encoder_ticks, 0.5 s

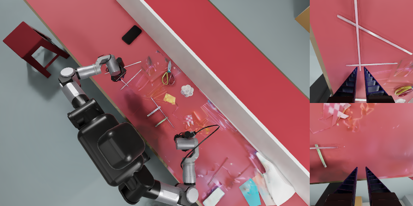R joints -42 -58 46 -112 -63 90 -35, 296 -231 102, 0 0 -100, 0 -100 0, 26. L joints 4 65 -6 -106 64 78 -23, 247 415 71, 0 0 -100, 99 13 0, 22. Camera 211 -63 1498, 9 12 -99, 80 -60 0
1574,1390,2571,777,1327,3068,1653,26,2091,2792,1981,845,2774,2934,1785,22

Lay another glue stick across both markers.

1574,1390,2571,777,1327,3068,1653,26,2127,2796,2014,976,2817,2877,1908,22
